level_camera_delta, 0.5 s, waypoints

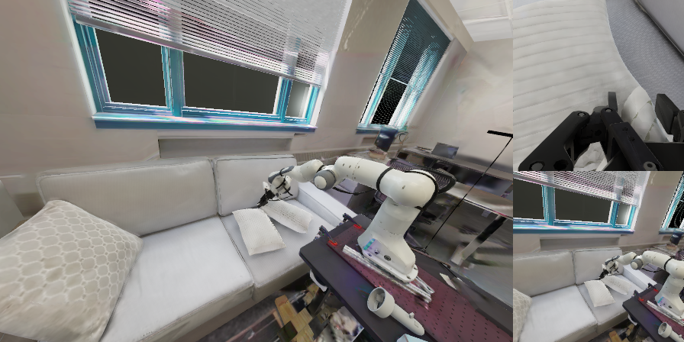R 138 842 1075, -59 80 -14, 2 19 98, 45. Camera 946, 6 44 90, 99 -14 0

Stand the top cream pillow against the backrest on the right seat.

R504500492499498499499
